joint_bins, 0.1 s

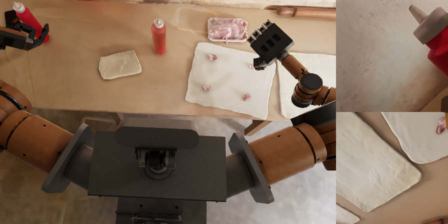R joints 99 -39 51 110 -40 -32 -121, 491 -429 131, 13 -38 -92, -99 -1 -14, 60, tips -95 -71 151, -110 -133 154, -87 -153 151, -38 -90 42, -19 -109 35. L joints -70 -18 -126 41 -125 -113 27, 578 660 150, 99 3 -14, 3 -100 0, 95, tips -94 64 157, -135 163 150, -111 184 148, -37 90 43, -19 109 34. Camera -147 -21 1189, 30 1 -95, 5 -100 1

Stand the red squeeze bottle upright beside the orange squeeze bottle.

128 128 128 128 128 128 128 101 128 128 128 128 128 128 128 128 128 128 128 128 128 128 128 128 128 128 130 127 129 125 112 128 132 125 141 113 130 141 111 130 128 128 128 128 128 128
